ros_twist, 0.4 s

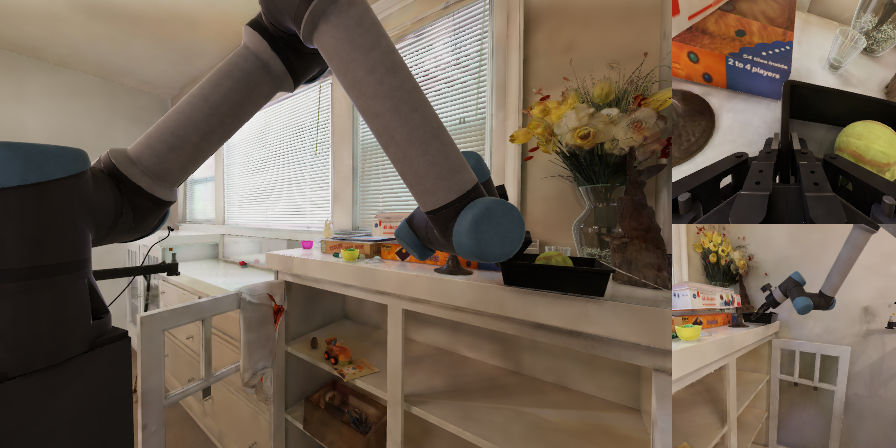R 594 -522 45, 72 -30 -63, -18 -95 25, 8. Camera -119 -448 148, 90 44 -3, 44 -90 -1

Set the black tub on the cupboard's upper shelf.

twist: {linear: {x: -0.121, y: 0.128, z: 0.017}, angular: {x: 0.00, y: 0.00, z: -0.05}}
gripper: {position: 0.000}
